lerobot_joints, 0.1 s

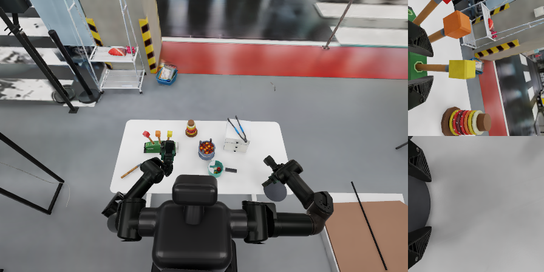R joints -17 -74 34 -99 -37 54 32, 368 -463 3, 16 13 -98, 61 -79 0, 69. L joints -15 32 -30 -116 46 42 51, 567 196 147, 89 14 -43, 5 -98 -21, 31. Camera -169 -22 1339, 55 -1 -83, 1 -100 2
{"right_j1.pos": -16.6, "right_j2.pos": -74.2, "right_j3.pos": 34.0, "right_j4.pos": -99.1, "right_j5.pos": -37.1, "right_j6.pos": 54.1, "right_j7.pos": 31.8, "right_grip.pos": 72, "left_j1.pos": -15.3, "left_j2.pos": 32.0, "left_j3.pos": -29.9, "left_j4.pos": -116.3, "left_j5.pos": 45.9, "left_j6.pos": 42.1, "left_j7.pos": 51.3, "left_grip.pos": 32}

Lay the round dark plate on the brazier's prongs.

{"right_j1.pos": -16.9, "right_j2.pos": -75.6, "right_j3.pos": 33.2, "right_j4.pos": -100.9, "right_j5.pos": -38.3, "right_j6.pos": 55.5, "right_j7.pos": 32.0, "right_grip.pos": 72, "left_j1.pos": -15.3, "left_j2.pos": 32.0, "left_j3.pos": -29.9, "left_j4.pos": -116.3, "left_j5.pos": 45.9, "left_j6.pos": 42.1, "left_j7.pos": 51.3, "left_grip.pos": 33}
